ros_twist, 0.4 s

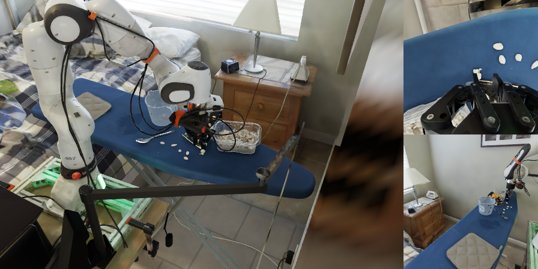R 285 -344 40, 4 1 -100, 17 99 1, 30. Camera -690 -792 914, 72 32 -61, 41 -91 0

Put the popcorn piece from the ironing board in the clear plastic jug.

twist: {linear: {x: 0.001, y: 0.000, z: 0.001}, angular: {x: 0.00, y: 0.00, z: 0.00}}
gripper: {position: 0.030}
